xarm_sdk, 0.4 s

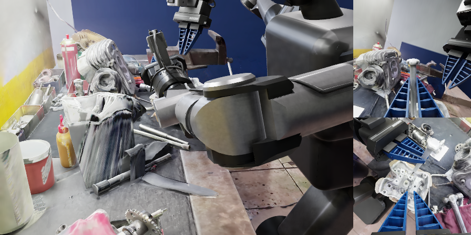R 281 -278 199, 32 31 -90, 69 -72 0, 11. L 361 -239 186, 18 -97 17, -94 -12 31, 12. Camera 401 735 432, -9 -91 -40, -100 10 0
right.set_servo_cartesian([280.7, -277.7, 198.7, -179.8, -26.1, 43.7])
right.set_gripper_position(95)
left.set_servo_cartesian([361.5, -238.8, 186.3, 61.7, -69.4, 37.2])
left.set_gripper_position(101)

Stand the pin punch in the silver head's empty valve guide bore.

right.set_servo_cartesian([280.7, -277.6, 198.8, -179.8, -26.2, 43.7])
right.set_gripper_position(85)
left.set_servo_cartesian([358.2, -240.5, 180.9, 62.2, -69.1, 36.7])
left.set_gripper_position(0)
